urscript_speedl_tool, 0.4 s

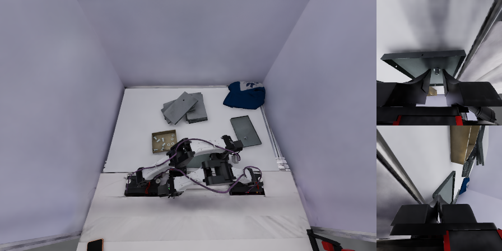R -28 948 252, -3 55 83, 10 -83 55, 0. L 150 949 299, -5 100 0, -6 -1 -100, 33. Camera 969, 0 87 50, 100 0 0

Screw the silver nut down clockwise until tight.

speedl(in_tool([0.000, 0.000, 0.000, 0.00, 0.00, 0.00]), a=5) # right
rq_move(255) # right
speedl(in_tool([0.003, 0.001, -0.004, 0.00, 0.00, 0.01]), a=5) # left
rq_move(255) # left
